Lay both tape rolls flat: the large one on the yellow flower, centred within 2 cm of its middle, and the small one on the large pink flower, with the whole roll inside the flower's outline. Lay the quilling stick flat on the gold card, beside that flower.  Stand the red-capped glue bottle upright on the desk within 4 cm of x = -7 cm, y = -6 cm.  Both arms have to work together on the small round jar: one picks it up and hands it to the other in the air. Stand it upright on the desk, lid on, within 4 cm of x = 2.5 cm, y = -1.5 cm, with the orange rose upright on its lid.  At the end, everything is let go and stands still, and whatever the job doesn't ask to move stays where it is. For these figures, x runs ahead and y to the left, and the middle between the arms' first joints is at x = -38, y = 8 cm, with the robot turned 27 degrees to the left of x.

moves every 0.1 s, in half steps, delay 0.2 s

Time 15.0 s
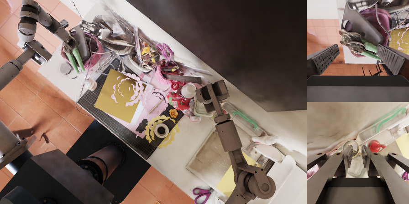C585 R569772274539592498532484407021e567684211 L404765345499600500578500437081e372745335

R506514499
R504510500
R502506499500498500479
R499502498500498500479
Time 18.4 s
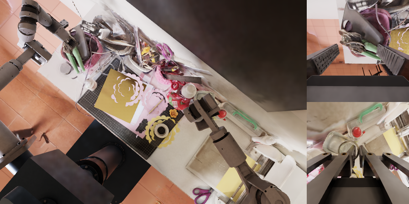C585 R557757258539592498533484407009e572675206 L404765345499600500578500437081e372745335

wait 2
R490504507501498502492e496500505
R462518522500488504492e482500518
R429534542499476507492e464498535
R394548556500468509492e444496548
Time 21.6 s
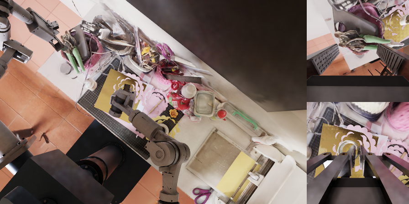C585 R470798293506593535598501479009e514678233 L399765343524597490547479414081e348746334

R504522503e513536500 L479500495494526480500
R503520501e517536498 L481500494495528478500
R497516499 L479502495496528479500
R500510500 L480502497494526480500
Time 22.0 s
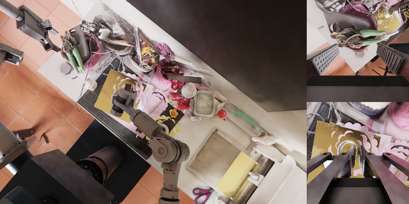C585 R470803294507593535598501480009e515683233 L395765342536591480522471407081e337748330

R500504500500500500516 L483500493497522481500
R499502498500500500516 L481500490501518481500
R499500498500500500514e514518497 L480500488505514484500
R500500500500500500505e517522498 L481500485508510485500
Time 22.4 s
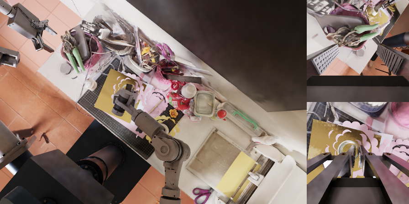C585 R471805294507593535598501479014e516686233 L391765341544585470498468405081e332751326

R497496499 L482500482509510482500
R502490499 L480500483508510485500
R500482500 L480500483508508485500e468512465
R501478502 L482500482510508484500e468512460
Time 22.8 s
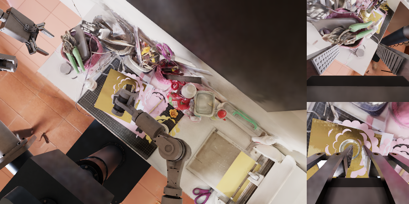C585 R471805294507593535598501479022e518688232 L387764337552580471486474404081e327754320

R498476501502500499508e515502499 L479500482508508485500
R497476499502500499508e517504498 L480498483508508485500
R493480495501500502523 L482496482508508485500
R495482494501500502520 L485494485506506486500
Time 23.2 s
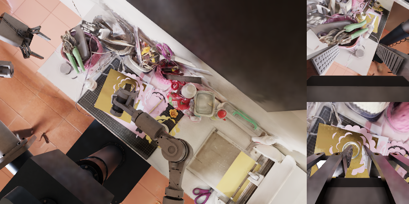C585 R470800294507593536598500480025e519686232 L383764334560575472476483404081e322757312

R498488496500500500514 L489496492503502492500
R495486496500500500521 L490492489502502490500e479498482
R490484489500500500519 L488486486502506486500e472498476
R489482488500500500519 L484486486502506487500
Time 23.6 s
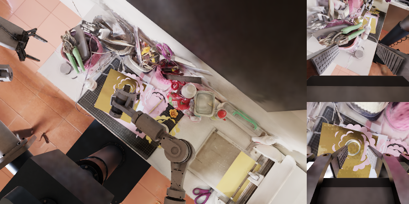C585 R469797292506593535598501480048e520684232 L381763331566570472471490405081e320759307

R489480488502500499509e508504498 L485484485502504487500
R490482489502500499506e511508499 L486484487502504486500
R488482490 L486484487502506486500e468494474
R492484493 L489486488502504487500e461488473
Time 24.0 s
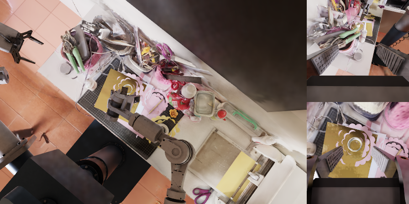C585 R467793289507593536598500480067e520682232 L378759328572563471466495406081e316759303

R493488495 L487492489501502493500
R497492499 L493496495
R499496503
R500496504
